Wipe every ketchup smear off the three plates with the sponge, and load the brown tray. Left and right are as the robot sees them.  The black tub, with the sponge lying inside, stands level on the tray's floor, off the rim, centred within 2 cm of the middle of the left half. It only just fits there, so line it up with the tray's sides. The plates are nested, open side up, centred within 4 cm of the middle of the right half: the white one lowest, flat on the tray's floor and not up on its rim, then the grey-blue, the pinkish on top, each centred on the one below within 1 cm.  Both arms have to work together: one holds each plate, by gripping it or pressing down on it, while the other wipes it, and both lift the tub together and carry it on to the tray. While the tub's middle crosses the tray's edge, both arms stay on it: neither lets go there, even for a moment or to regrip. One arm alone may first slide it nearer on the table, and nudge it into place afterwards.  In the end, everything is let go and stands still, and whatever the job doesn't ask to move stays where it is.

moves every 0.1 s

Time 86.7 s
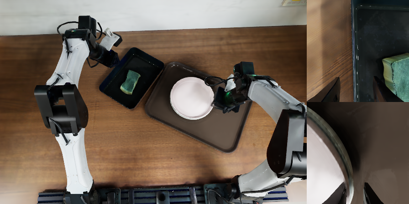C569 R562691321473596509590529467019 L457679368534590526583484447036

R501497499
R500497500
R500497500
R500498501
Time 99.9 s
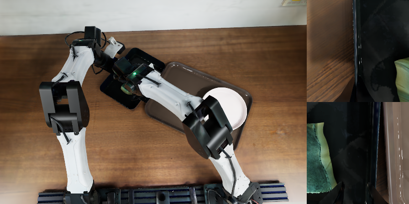C569 R486687335499595531583518447025 L458690367535590525583483446003

R509485493 L498500501
R509486494 L498500501
R509486494 L498500501
R509486494 L498500501
R509486494 L498500501
R509486494 L498500501
R509486494 L498500501
R509486494 L498500501
R509486494 L498500501
R510486494 L498500501
R509486494 L498500501
R509486494 L497500501
R507489496 L497500501
R505491497 L498500501
R502494499499500498490 L498500501
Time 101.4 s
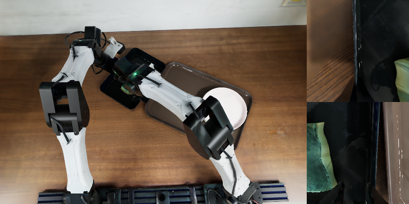C569 R487687334499595531583518447023 L458690367535590525583483446003

R499498502499500498490 L498500501
R496500505500500499489 L497500501
R493501508501501500494 L498500501
R494499507
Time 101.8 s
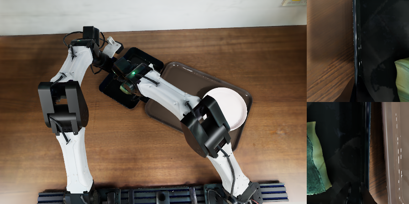C569 R487689335501596529583515447010 L457690367534590526584483448003

R495497506 L503500500
R497490505 L504500499
R497485505 L504500499
R497475504 L504500499
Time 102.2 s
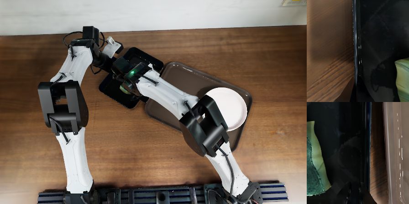C569 R486689334502596528583514446010 L457690367534590526584484448003

R496466505 L504500499
R497462506503500502500 L503500499
R497461507504500503500 L503500499
R498467508506500505517 L503500499
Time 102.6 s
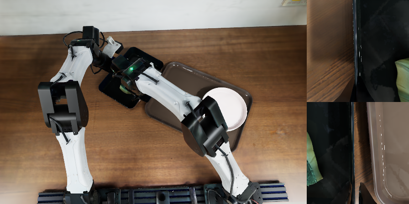C569 R489685331507597523584507446014 L456690368534590527584484448003

R498469509508500507517 L503500498
R499470507508500507509 L503500499
R495468509509500508500 L503500499
R492467511510500508500 L503500499
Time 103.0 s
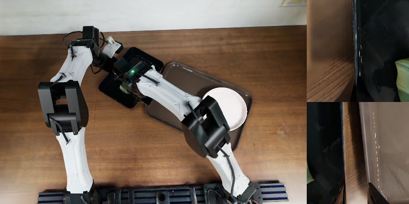C569 R491687330508597522584505446027 L456690368534590527584484448003

R493469511509500508500 L503500499
R493471511509500507500 L502500499
R493473511508500507500
R493476511508500506500
